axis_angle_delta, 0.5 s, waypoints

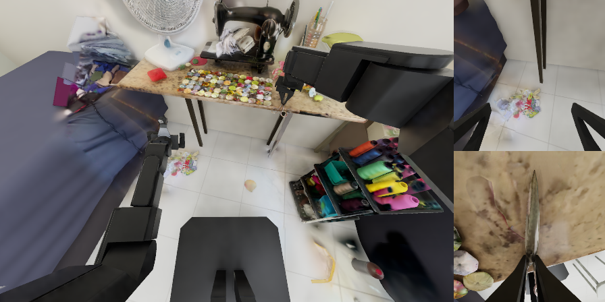R 726 -241 15, -5 -9 -99, -46 -88 10, 11. L 612 280 -83, 84 11 -53, 4 -99 -14, 99. Base. Camera 221 23 429, 51 -1 -86, -1 -100 1

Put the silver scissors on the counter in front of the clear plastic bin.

right position: 0.4 -0.3 3.7; rotation: 0.18 -0.92 -0.34 0.8; gripper: 0.0
base: 0.0 0.0 0.0
